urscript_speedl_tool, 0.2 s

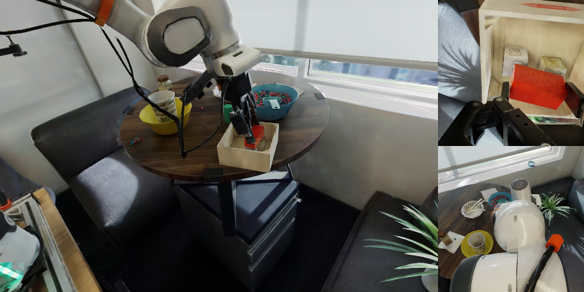R 50 321 460, 27 96 -9, 28 1 96, 65. Camera 393, -7 61 79, 99 12 0

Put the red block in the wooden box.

speedl(in_tool([0.007, 0.001, 0.018, -0.02, 0.00, 0.01]), a=5)
rq_move(186)
